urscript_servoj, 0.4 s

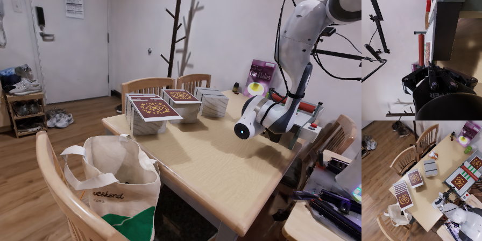R joints 14 37 -2 -135 -76 90 83, 385 -192 122, -3 -100 0, 0 0 -100, 4. Camera 152 821 439, 58 -70 -42, -71 -68 15
servoj([0.2479, 0.6517, -0.0432, -2.3556, -1.3212, 1.5756, 1.4506])
rq_move(244)

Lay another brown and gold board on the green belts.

servoj([0.2471, 0.6447, -0.0430, -2.3593, -1.3212, 1.5756, 1.4506])
rq_move(255)
